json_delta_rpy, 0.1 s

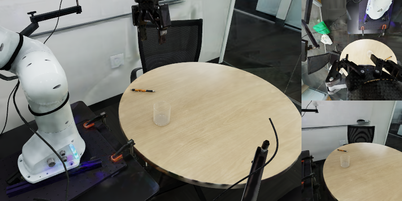R 304 -122 499, -5 -25 -97, 4 97 -25, 88. Camera -130 -640 815, 50 60 -62, 77 -64 0

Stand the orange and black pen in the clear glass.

{"arm": {"position": {"x": 6.8, "y": 8.3, "z": -7.4}, "rotation": {"roll": 0.5, "pitch": 0.2, "yaw": -1.0}}}
